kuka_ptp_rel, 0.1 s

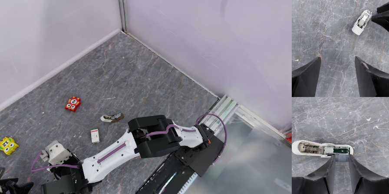R joints 66 129 94 -26 55 54, 311 107 57, 86 -6 -50, -7 -100 1, 24. L joints 11 91 58 -34 52 56, 341 252 106, 38 -73 -56, -85 -52 9, 58. Camera -1 8 805, 34 -36 -87, -72 -70 1

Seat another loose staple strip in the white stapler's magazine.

R: PTP_REL {A1 0.00, A2 0.01, A3 0.09, A4 -0.22, A5 -0.06, A6 0.00}
R: GRIP(18.5)
L: GRIP(58.0)
